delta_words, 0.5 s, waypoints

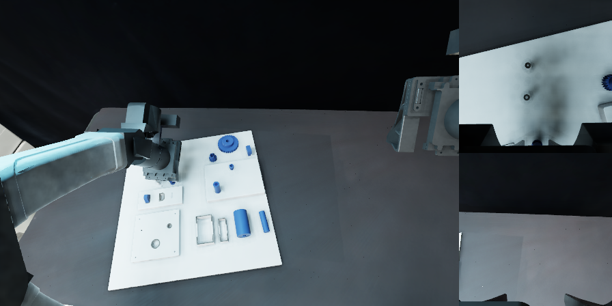R 280 328 232, 6 67 74, 100 0 -8, 73. L -208 537 292, 4 91 41, 99 1 -12, 30. Camera 561, -8 82 56, 100 9 0

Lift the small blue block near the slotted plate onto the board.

R right 0 tipaway 0 L left 1 down 1 near 1 tipaway 0 close 30
